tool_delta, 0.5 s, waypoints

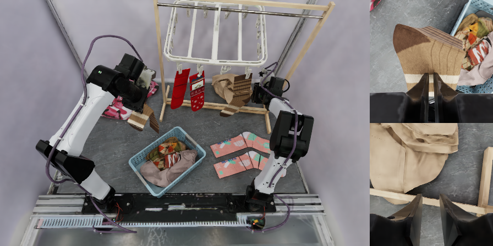R 384 759 708, -7 54 84, 100 3 6, 22. L -160 598 479, 19 88 45, 91 1 -40, 5. Camera 891, 2 82 57, 100 -2 0

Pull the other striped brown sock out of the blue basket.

R496502420502523497516 L530451524514508480495
